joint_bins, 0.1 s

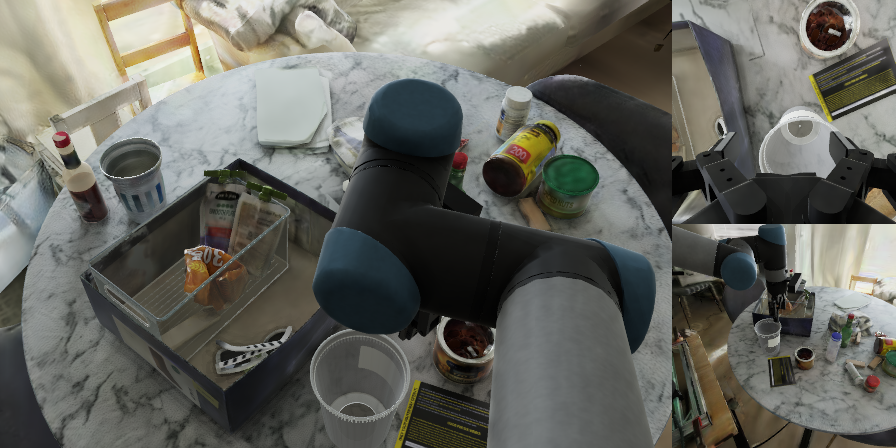R joints -216 -83 107 -116 -87 29, 506 -188 202, 6 2 -100, -91 -41 -7, 80. Camera 146 -10 806, 62 -22 -76, -33 -94 0

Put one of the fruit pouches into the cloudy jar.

134 141 108 135 127 126 239
